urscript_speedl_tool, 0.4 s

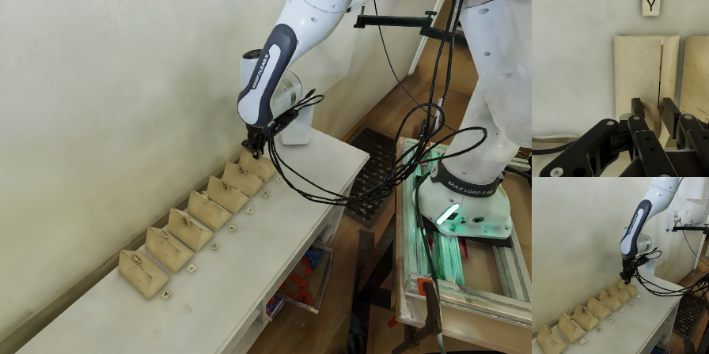R -26 695 727, 0 100 0, -60 0 -80, 25. Camera 764, 0 75 66, 100 0 0

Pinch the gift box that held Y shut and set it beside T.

speedl(in_tool([0.005, 0.018, -0.105, 0.00, 0.01, 0.00]), a=5)
rq_move(99)
